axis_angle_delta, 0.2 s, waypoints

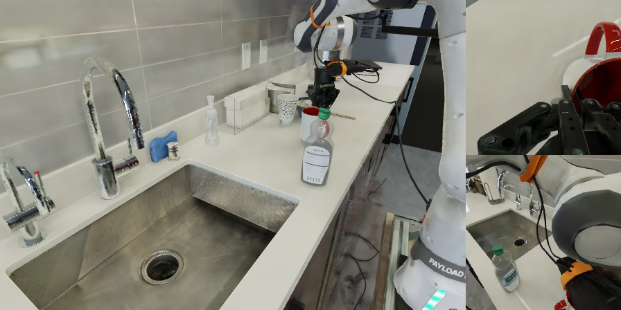R 367 -477 116, -11 8 -99, 57 82 0, 7. Camera 172 549 477, 43 -77 -48, -87 -49 0

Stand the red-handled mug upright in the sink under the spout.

position: 1.9 8.6 2.3; rotation: 0.05 0.06 -1.00 6.5; gripper: 0.0
